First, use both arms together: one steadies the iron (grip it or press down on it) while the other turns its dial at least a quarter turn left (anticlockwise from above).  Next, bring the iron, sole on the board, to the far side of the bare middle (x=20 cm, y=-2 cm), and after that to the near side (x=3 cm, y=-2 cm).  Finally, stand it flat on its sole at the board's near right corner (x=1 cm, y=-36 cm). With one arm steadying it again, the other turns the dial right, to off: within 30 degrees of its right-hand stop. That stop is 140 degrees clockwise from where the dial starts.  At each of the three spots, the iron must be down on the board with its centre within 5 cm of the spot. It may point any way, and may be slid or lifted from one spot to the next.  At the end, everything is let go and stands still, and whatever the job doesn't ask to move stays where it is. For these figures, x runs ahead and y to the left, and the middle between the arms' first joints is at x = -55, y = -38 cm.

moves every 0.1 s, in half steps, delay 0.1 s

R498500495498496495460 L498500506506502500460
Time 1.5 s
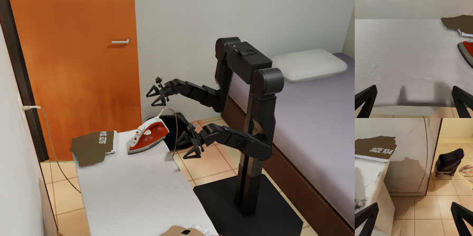C534 R463773689412536468465500594099e561797739 L505774579414538467464500593100e611798608

R497500486493492491460 L495506513511504498460
R489494479487486484460 L488502521521506501460
R482494474483484477460 L481498529528510504478
R474494478485484477460 L480500531529510502494
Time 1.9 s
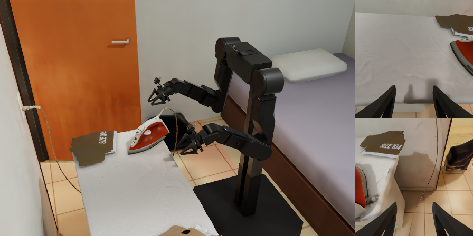C534 R463774684422544456457513589031e557797738 L503774584412541478470488595042e609798608

R476498478483482477469 L483502528530508500500
R477502481485484476489 L481506529532508501500
R475502480485484476500 L478504530532510501500
R477500477484484475500 L480506531530510498500
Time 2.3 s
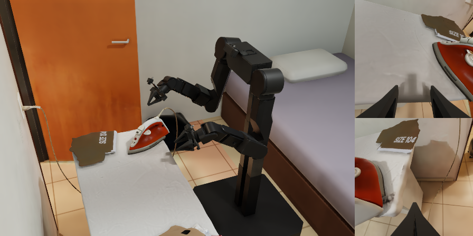C534 R461774678439551439449534579000e549795736 L500774590410543494478467592042e604798611

R475502480484484475500 L481504529530508500500
R476502478484484475500e447478512 L480506531532510501500
R473504482486484474500e444474520 L480508531532510501500e484500503
R478506477488480474500 L479506529532508499500e484498496
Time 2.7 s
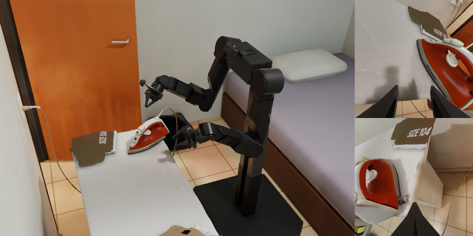C534 R459774674457552426448553567000e540792736 L496773596410541510485447583042e600799613

R481504470484482473500 L479508533529512498500
R481506470484482473500e450472516 L478504537528514500500
R479504469482482472500e446466525 L478506537532512501500
R480512478491480473500 L479506535532510499500e487498502
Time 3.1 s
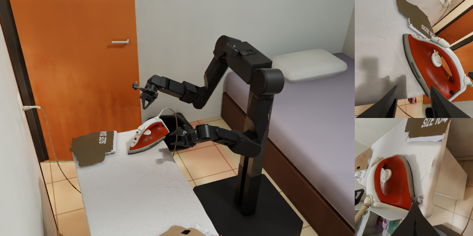C534 R457774668479548415451570551000e531788737 L493773603411536526493431572042e597798614

R479508475485482471500 L481508529530508498500e491498490
R481508470485482471500e451468506 L481508534526512499500
R483506466483482470500e448464509 L482510532529512498500
R482514474491480473500 L480508531530512498500
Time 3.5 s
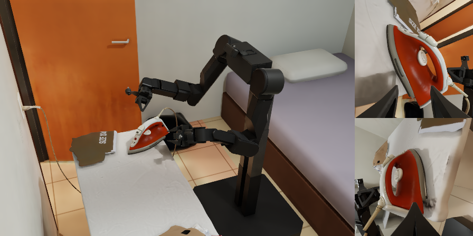C534 R455774661501538408460585535000e522783737 L490773609413529539498417556042e595798615

R478510479487482472500 L479506535532512499500e488498498
R479508471485484471500e452464491 L479506533532510499500e493498489
R483506464483482470500e450460490 L481512534527512497500
R485516471491480473500 L482510532527512497500
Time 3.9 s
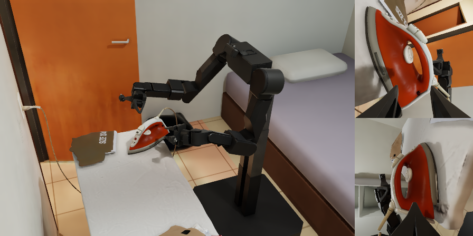C534 R453774656521525405474595519000e514777735 L486772615416517551503407535042e592798616

R476510483487486472500 L480508531528510500500
R483506483490492479500 L485506524520508499500e495498492
R492506476494492483500e468468495 L489510517516506497500e501498479
R497504480492490486500e463460502 L492510516510508497500
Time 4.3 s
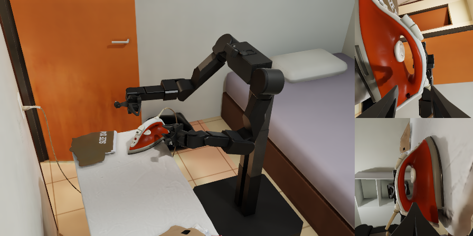C534 R451774653532510406488599506000e507770732 L484772620419507558505402520042e591798617

R489512490500490489500 L490510516514506497500
R482508498498494487500 L491506520513508498500
R486508497502498490500 L491504518511506500500e499498485
R491508497501496492500 L491504518511504498500e501498479
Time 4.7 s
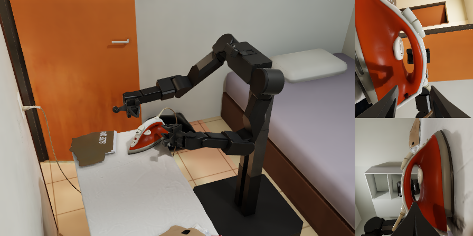C534 R450775650538505408495600503000e501764731 L482772622420501560507401510042e590798616

R491504495495494490500 L494510517508508496500
R488510498504496495500 L495508509507506498500
R488510504507500498500 L496508505
R491506507 L499506504e502498490
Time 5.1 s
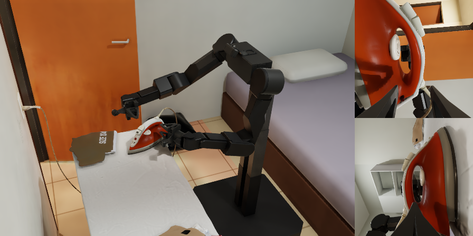C534 R450775648542500409499600500000e498759730 L481772623422499562506400506042e590797614

R494502506 L499506504e502498488
R492498505 L501510504
R492496505 L501508503
R492496504 L499504502
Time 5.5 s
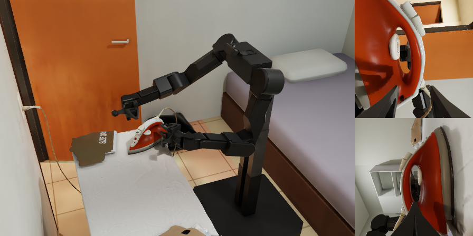C534 R450775649542501409500600501000e497758731 L481772624422499563506400506042e590797614

R497498503 L500504500
hold
hold
hold
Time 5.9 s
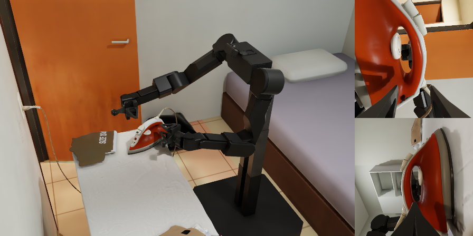C534 R449775649541501409499600501000e497758731 L482773624423499563506400506042e590797613

hold
R503502491 L491500507
R507502481 L482500515
R517502464 L464498527
R525502449 L454496539e464492500
R530502453499494502500e514524469 L465494536e475492493
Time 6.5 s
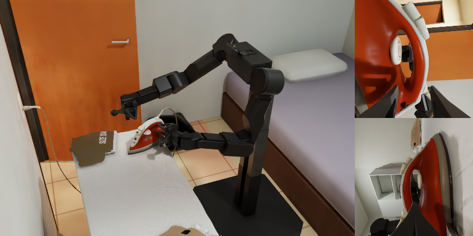C534 R448775647538502408500600502000e497758730 L475773627422500562505400507042e587796613

R532500454499492502500e516526468 L475496533500502500500
R521492459492498499500 L474500525
R524502464 L471496528
R521506471 L478492526e481492493
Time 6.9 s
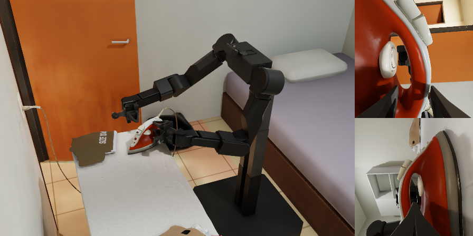C534 R451775639540503409498600503000e498760725 L471773631422500563505400507042e582795611

R522506476 L481494523e486492486
R521508478 L487500519
R521508478 L486502510
R522508480 L491500507
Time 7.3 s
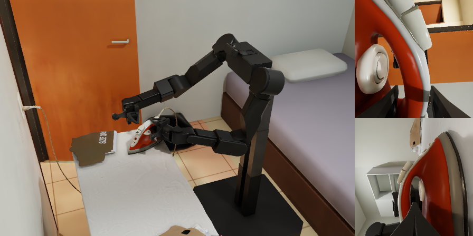C534 R452775637540503408498600502000e498760724 L467772635422500563505400506042e579794610

R518506485 L495498507500500500460e498496489
R517508489 L498498506500498500460e500498487
R517508489 L501500504498500499474
R517508489 L501498503500500500477
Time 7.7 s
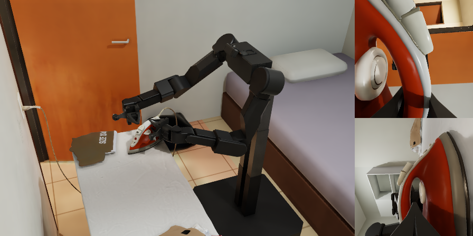C534 R452775636540502409498600502000e499761723 L467771635422499562505400506024e579793609

R516508491 L501498503500500500477
R514504492 L501498503500500500477
R506502496 L501506503
L501512503
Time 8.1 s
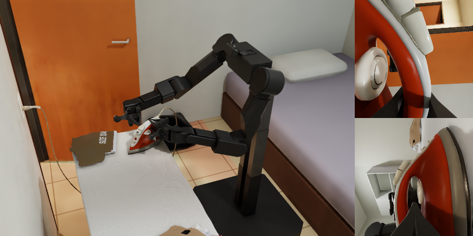C534 R455776635542502409499600502000e499762723 L467771635422499562505400506024e579793609

L501518503501500496490
L502520501
L502518501e505498485
L500518500e504498484
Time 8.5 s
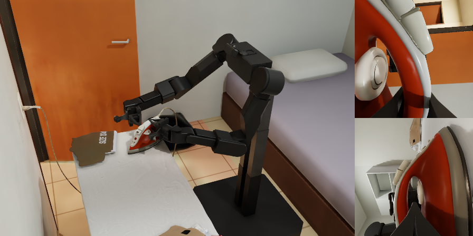C534 R455776635542502409499600502000e499762723 L466771636421499562506400505024e579793609

L502518501
L500516500
L502516501
L502518501
L501514498
L500514500
R503494497 L500514500
R509490493 L500514500
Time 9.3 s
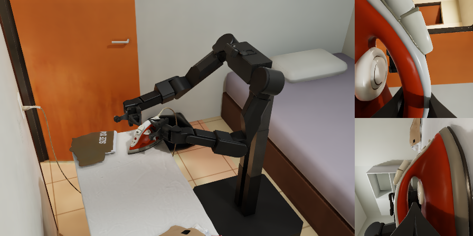C534 R455776635541502409499600502000e500763723 L466771636421499562506400506024e579793607

R527490484 L501514498
R543498482 L501514498
R550506486 L501514498
R546506489 L500514500
